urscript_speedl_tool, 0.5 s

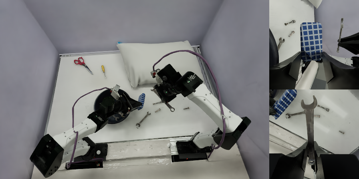R 147 723 329, -25 93 29, 80 3 60, 14. L 9 797 327, 79 29 55, 35 -94 -1, 51. Camera 969, -1 88 47, 100 1 0

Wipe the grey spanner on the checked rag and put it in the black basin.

speedl(in_tool([-0.001, -0.002, 0.000, 0.00, -0.01, 0.00]), a=5) # right
rq_move(255) # right
speedl(in_tool([-0.083, 0.043, 0.059, -0.05, -0.27, 0.06]), a=5) # left
rq_move(220) # left
